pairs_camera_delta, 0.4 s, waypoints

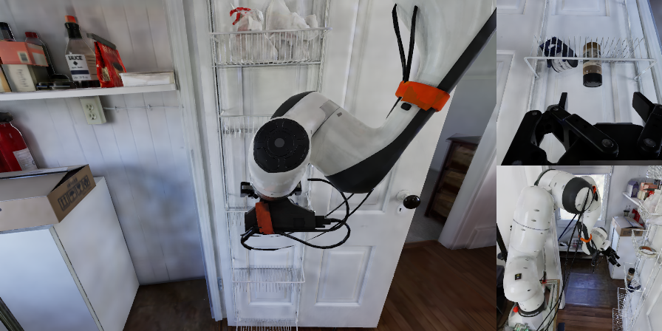R 58 81 586, 6 32 95, -100 4 5, 88. Camera 389, -3 -93 -38

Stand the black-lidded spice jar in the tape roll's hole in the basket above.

position x=-4 y=+0 z=+7 rotation rx=+5.0 ry=-0.5 rz=+0.8
